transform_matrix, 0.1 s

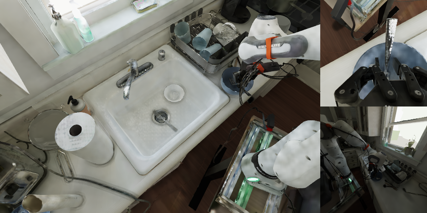R 251 -311 69, -21 17 -96, 71 71 -4, 32. Camera 335 373 835, 24 -39 -89, -84 -55 1
matrix: -0.673 0.708 -0.213 0.251 0.690 0.705 0.165 -0.311 0.267 -0.035 -0.963 0.069; gripper: 0.032

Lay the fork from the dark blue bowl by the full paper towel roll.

matrix: -0.670 0.719 -0.182 0.252 0.698 0.695 0.175 -0.310 0.252 -0.009 -0.968 0.062; gripper: 0.031
